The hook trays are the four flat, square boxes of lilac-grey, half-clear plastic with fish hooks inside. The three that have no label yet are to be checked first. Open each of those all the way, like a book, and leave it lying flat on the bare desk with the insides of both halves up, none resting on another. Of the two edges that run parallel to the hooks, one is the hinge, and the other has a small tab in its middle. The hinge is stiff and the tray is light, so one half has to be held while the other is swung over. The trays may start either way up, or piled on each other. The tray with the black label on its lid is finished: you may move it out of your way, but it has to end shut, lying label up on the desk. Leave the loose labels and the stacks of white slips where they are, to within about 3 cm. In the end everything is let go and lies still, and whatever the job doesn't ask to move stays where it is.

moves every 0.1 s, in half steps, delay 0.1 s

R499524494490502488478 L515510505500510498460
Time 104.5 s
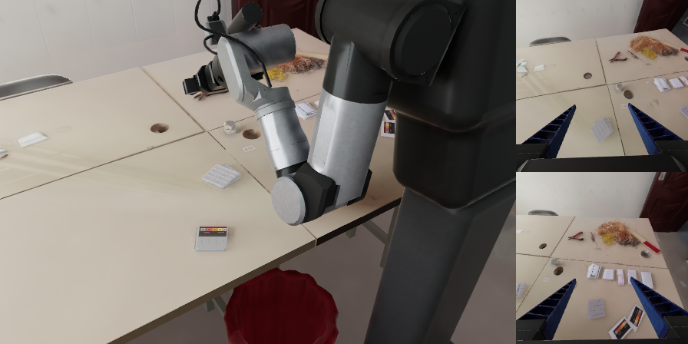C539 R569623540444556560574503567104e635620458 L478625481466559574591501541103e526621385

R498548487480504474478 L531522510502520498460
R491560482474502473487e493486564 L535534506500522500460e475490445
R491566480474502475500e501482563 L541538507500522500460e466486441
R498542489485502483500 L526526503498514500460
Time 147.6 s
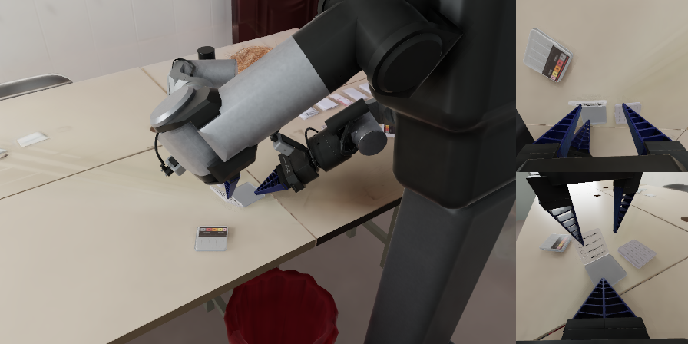C539 R501681454414549486484500599000e622616470 L480675448500600500438500578081e482592382

L488544490
L496536489
L499518494
L500508498
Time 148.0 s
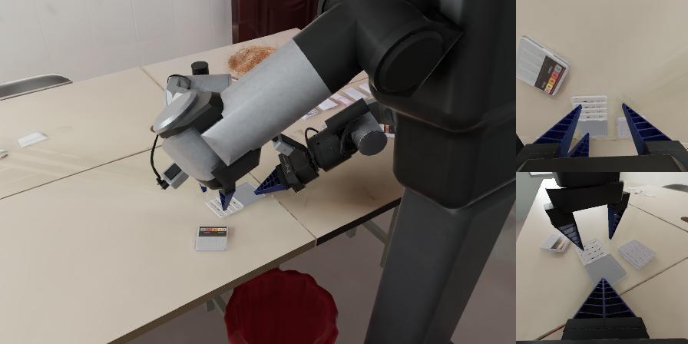C539 R501681454414549486484500599000e622616470 L478681446500600500437500578081e484594381

L500504498
R500488500 L500488498
R500476500 L500474498
R508452501 L500452500
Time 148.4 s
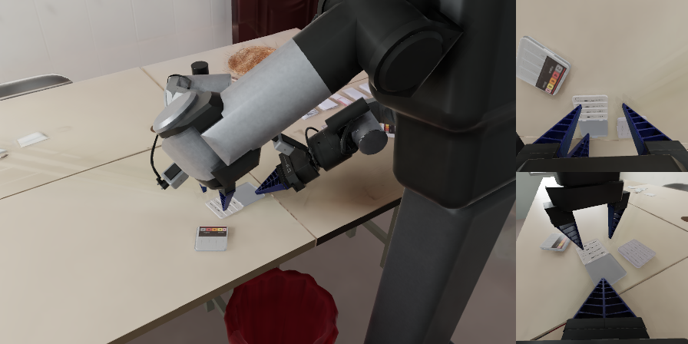C539 R502680454415550486484500599000e623616470 L478680445500600500437500578081e483593381

R516430503 L500438502
R510450502e523494518 L499460504
R496474497e504496513 L500488502
R495488495
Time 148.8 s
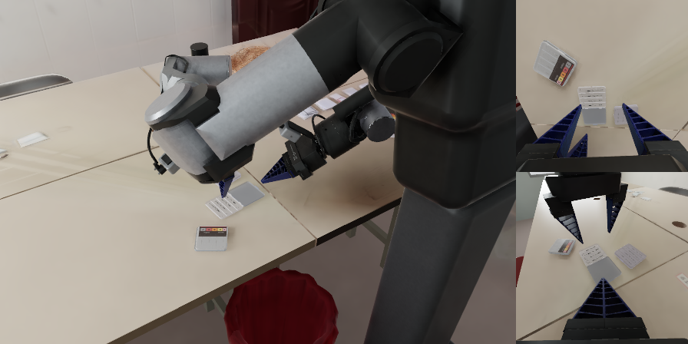C539 R505673455415551486484500599000e627616472 L478671446500600500437500578081e481590380

R492488497
R494490497
R494490499
R494492499
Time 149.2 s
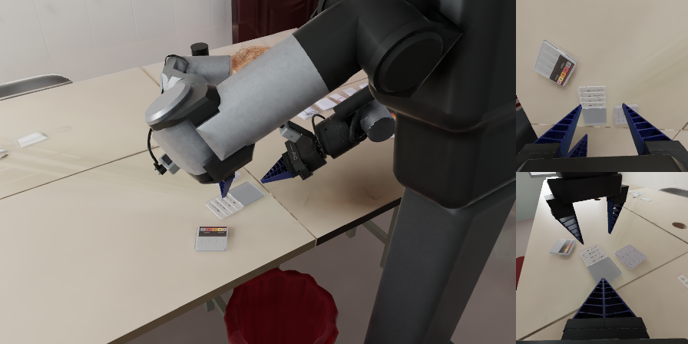C539 R505672454415550486484500599000e627616473 L478671446500600500437500578081e481590380

R496494499
hold
hold
hold
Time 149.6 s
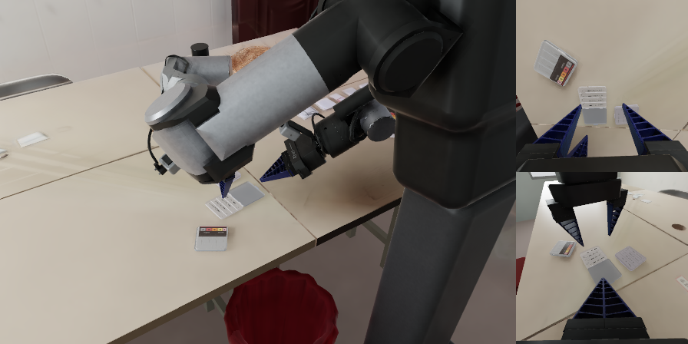C539 R505671454414550486484500599000e628616473 L478671446500600500437500578081e481590381

hold
R529498509500504500500 L506504523500510500500
R555494520500508498500 L514508545500518500500
R550502517501508496500 L513506541500514500500
R544494516500506498500 L510506536500512500500
R559494521498506498500 L512508547500514500500
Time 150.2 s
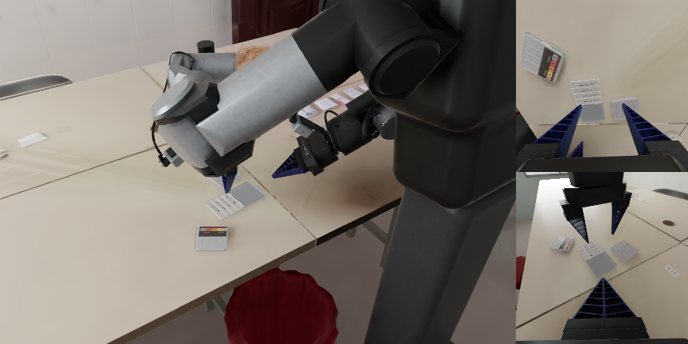C539 R513670457414550490488500599000e636616472 L480673452500600500445500584081e482592387

R562498525500506498500 L515508551500514500500
R561496521500508498500 L514508549500516500500
R565494524498508498500 L515510551500516500500
R563496521498508498500 L515508551500514500500
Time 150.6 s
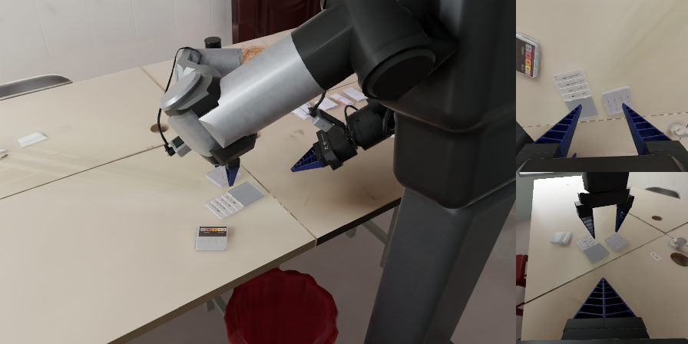C539 R525669462414551494492500600000e648614471 L483674462500600499455500589081e484593396

R561494523500508500500 L507504528500542500500
R565494522500508498500 L501500508500572500500
R563496523500506498500 L498500502500568500500
R561494521498506498500 L497500504500568500500
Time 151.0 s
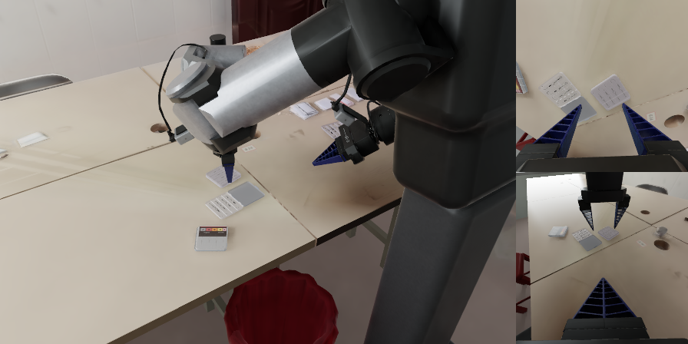C539 R538668467415552498497500600000e660610470 L485675466500600499490501600081e484593403

R563496523498508498500 L498500502500572500500e501498508
R557496520500506498500 L498498502500566500500e501500506
R536498513 L502500502500538498500
R528498511500504500500 L500500502500530500500
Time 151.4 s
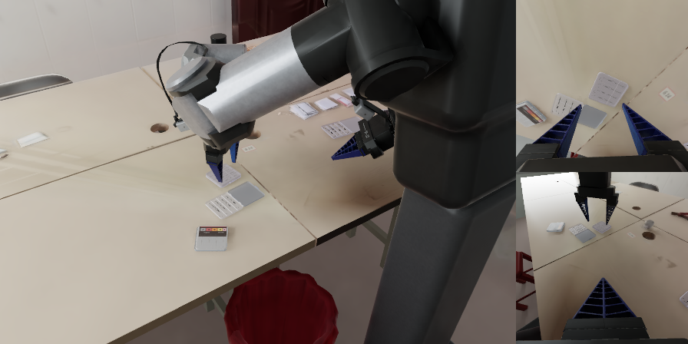C539 R549667471415553501501500600000e670605470 L485675466500600500537501593081e484591405

R530496512 L500500502500534500500
R533500510498504498500 L499498504502532500500
R525498509 L500498502502526500500
R519500505 L502498502500522500500
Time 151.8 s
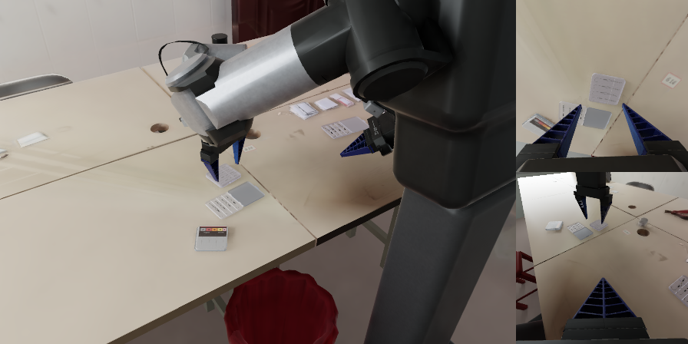C539 R554666473415553503503500600000e674601469 L485675466499600500557500582081e484590405

R517500507500502498500 L501498504500518498500
R515500505e510496488 L499500504500514500500
R513500504 L500500502500512500500
R513502506500504500500 L500500502500512500500
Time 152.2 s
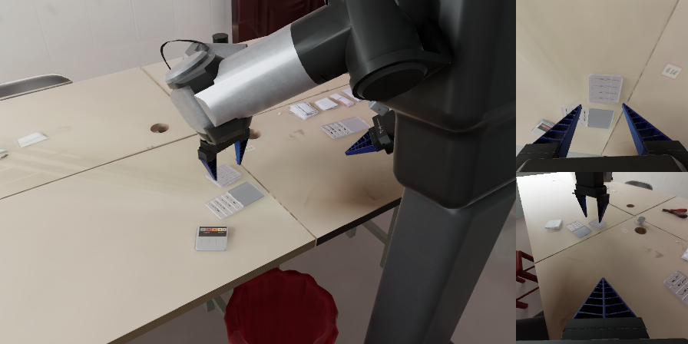C539 R557666474416554503504500600000e677600469 L485675466500600500567500574081e483590406

R513500506 L500500502500514500500
R512502502 L500500502500510500500
R506500501
hold
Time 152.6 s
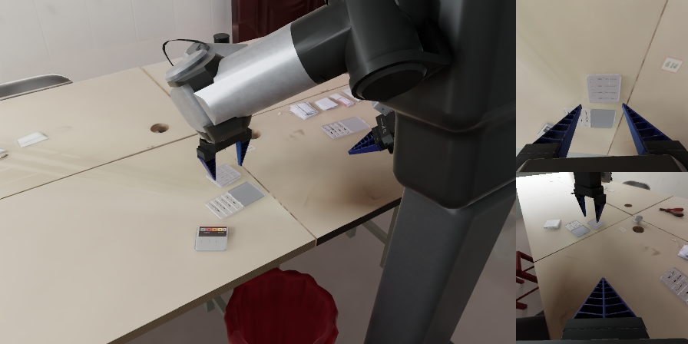C539 R559666474416553505505500600000e678599467 L485675466500600499572501569081e483589406

hold
R504502503
R504502503
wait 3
L502508500
L502514500
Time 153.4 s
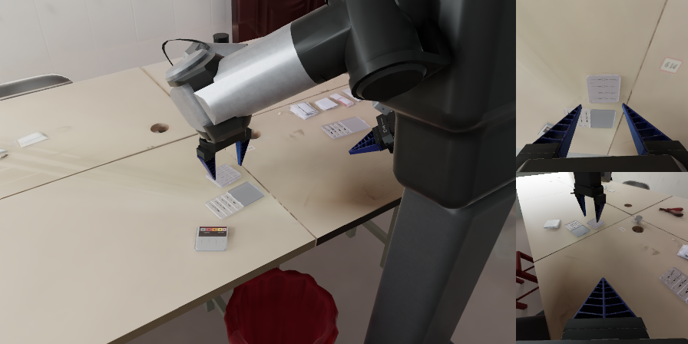C539 R559666474416554505506500600000e678599467 L485676467500600500572500569081e483590406

L504516501
L502516498
L502514498
L502514498
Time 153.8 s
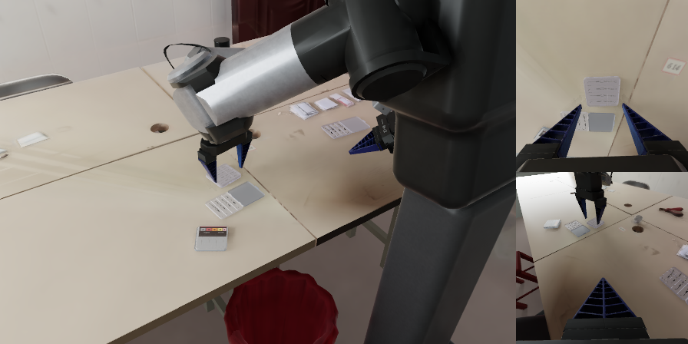C539 R559666474416554505506500600000e678599467 L485678467500600500572500569081e484591407

L504514499
L502512498
L500506498
hold
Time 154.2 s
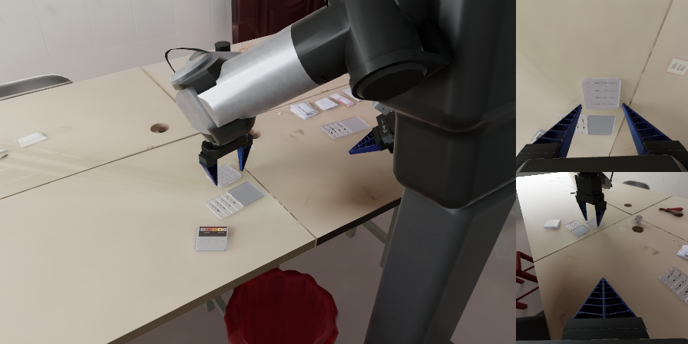C539 R559666475416554505506500600000e678599467 L485680467500600500572500569081e485591407

hold
hold
L500502498500500500472
L500502498500500500472
L502502500500500500483
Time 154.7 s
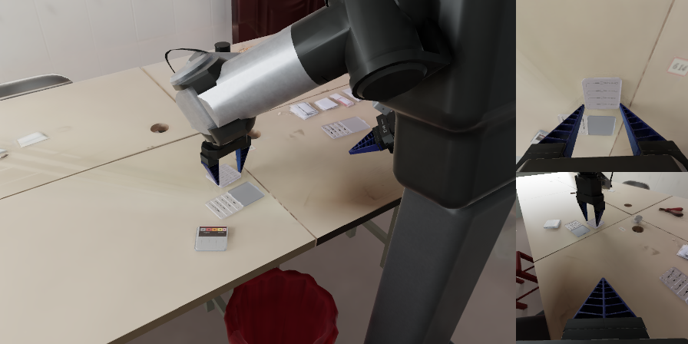C539 R559666474416554505506500600000e678599467 L485681467500600500572500569069e485591407

L500502500500500500487
L500502500500500500487
L500502500500500500487
R490508500 L508478501
R480516500 L516456503
R472516499 L540462513502490498490
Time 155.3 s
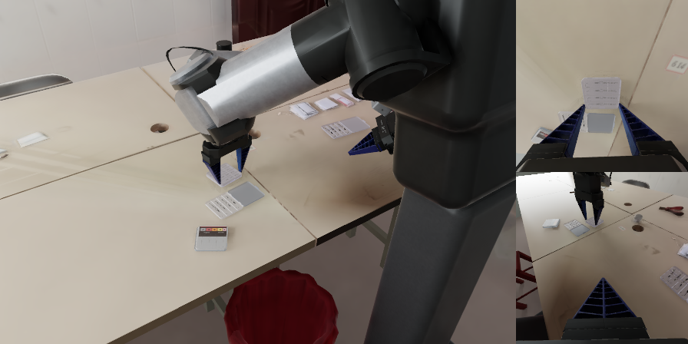C539 R558667475416554505506500600000e677600467 L487678466500600499572501569067e485591407

R474516499502500502500 L561484521502480498490
R476514500 L570496519500480498490
R478514500 L568498516498480498490
R475514502500498502500 L570498517498478498490
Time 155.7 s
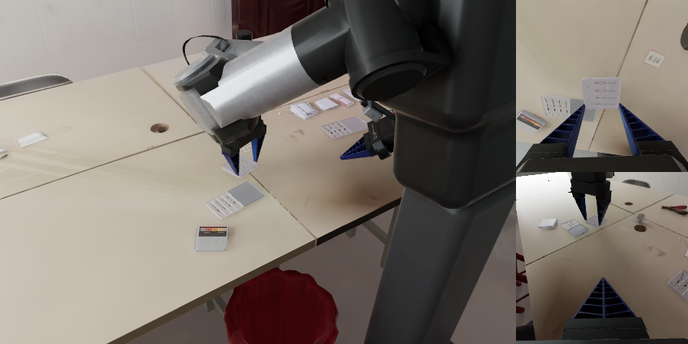C539 R554670475415553505506500600000e673604467 L498675470501600499562500579067e487593409

R476514500 L568498518500478498490
R476514500 L568498518500478498490
R474514499502500502500 L570498517498478498490
R476514500 L568498516498480498490
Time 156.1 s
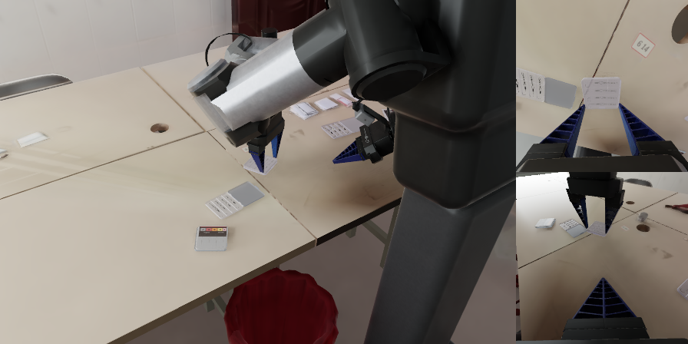C539 R549674475415552505506500600000e669606467 L512675473502600499547500588067e492596413

R478516500502498502500 L566498518500480498490
R478514500 L564498518500480498490
R480512500500500502500 L558498515500482498490
R484508499 L539498511500486500490
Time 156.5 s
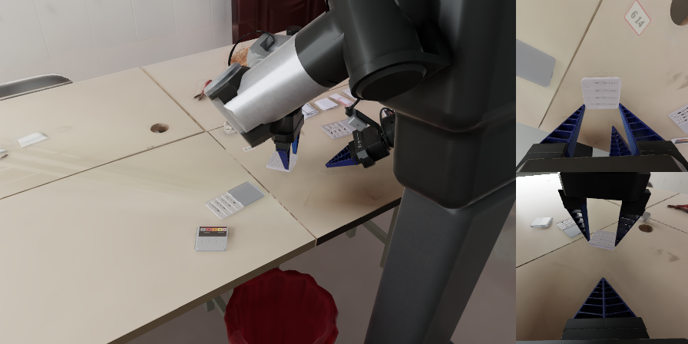C539 R546677476414551505506500600000e665609467 L525675477504600499533500595067e498600418

R486508499 L529508507500488500490
R484506497 L525514507500490500490e508498514
R486504498 L522516504498490498490e504496511
R488504498502498502500 L513512504498492500490
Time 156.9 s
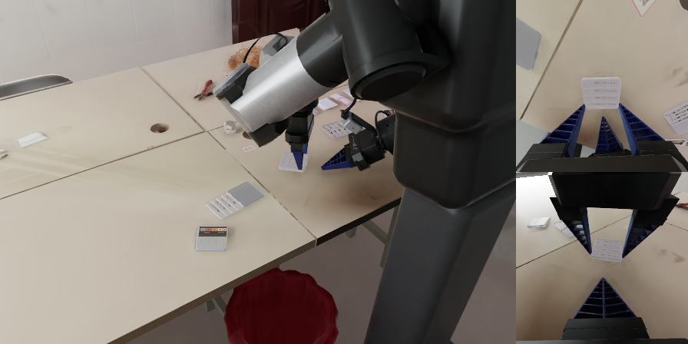C539 R543679476414551505506500600000e662610467 L532676478504600499524500597067e501601420

R490504498 L512510502500492500490
R490502498 L511508504
R490500498 L510508502500496500490
R492500499 L510506502500494500490
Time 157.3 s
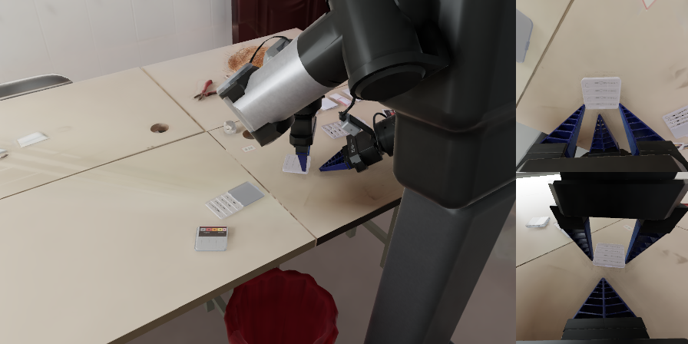C539 R542680476414551505506500600000e661611467 L534678479504600500520500598067e503601421

R492502499 L508506501
R492500499 L510508502498496498490e499496506
R492498499 L506504501e497494506
R494498497
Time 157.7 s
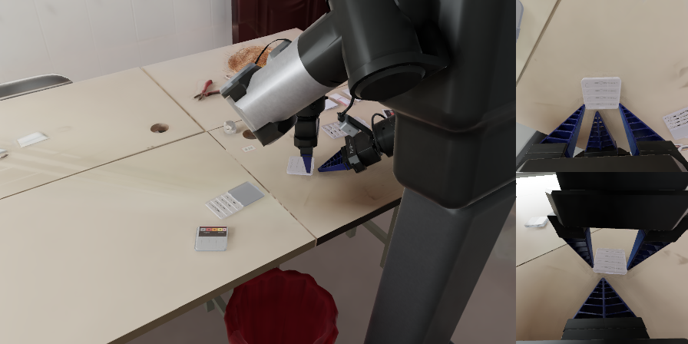C539 R541680476414551505506500600000e660611467 L537680479506600499517500599067e504602422

R494498497
R496498497
R496498497
R496498499
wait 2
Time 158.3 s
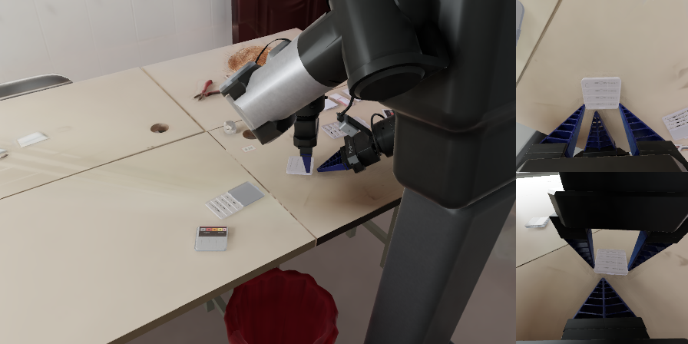C539 R541680476414550505506500600000e660612467 L536679479505600499517500599067e503601422

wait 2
R496500499
R490500500
R491500503
R493500503
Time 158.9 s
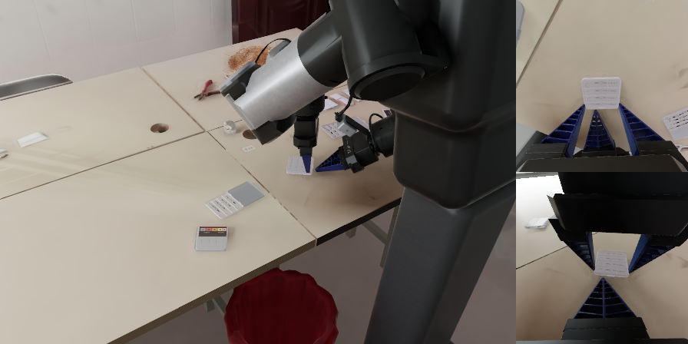C539 R540680476414550505506500600000e659612467 L536679479505600499516500599067e503601422

R494502501
R492502501
R491500503
R489498502
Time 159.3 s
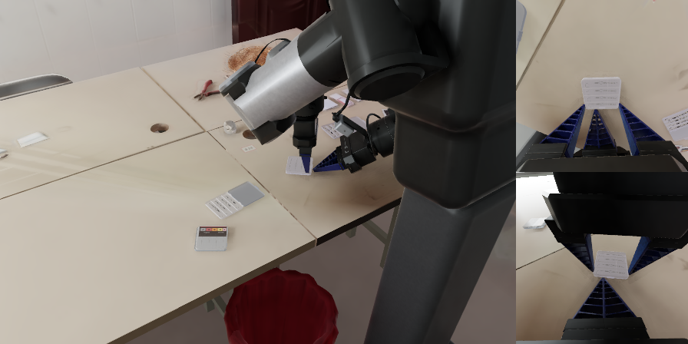C539 R538680476414550505505500600000e658612467 L536680479505600499516500599067e503601422

R500500500 L500500500
R500500500 L500500500
hold
hold
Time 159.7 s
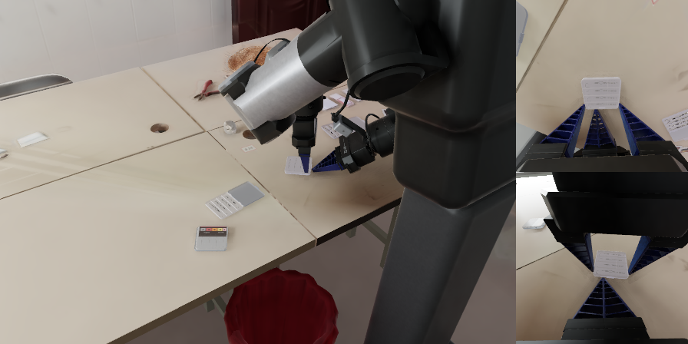C539 R538681476414550505505500600000e657613467 L535679479505600499516500599067e503601422

R498500502
R496500501
R496500499 L498494500497500485490
L498486500495500471490
L494484501494498464490
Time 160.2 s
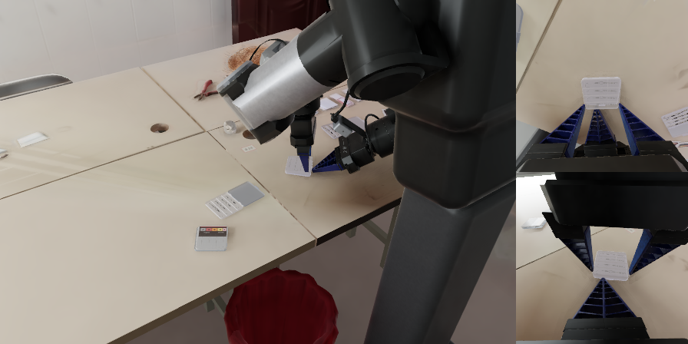C539 R538681476414550505506500600000e657613467 L535678479513599497517500598067e502600422

L494484501493498462490
L493484503493496462490
R500498500 L493484503493496462490
R506498499 L496492501496498479490
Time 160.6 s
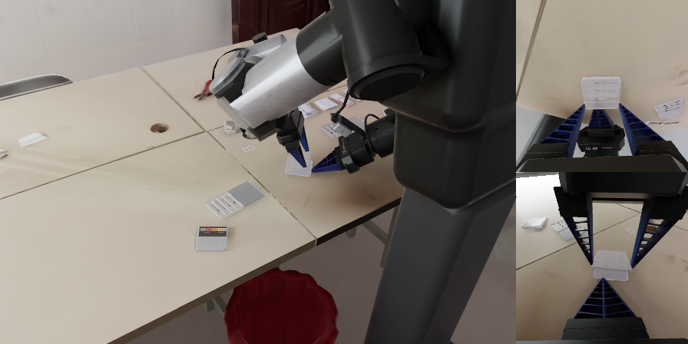C539 R537681476414550505506500600000e657613467 L534675479539592493517500599067e500599422

R510498500 L500498502499498494490
R510494500
R506486501
R498490502
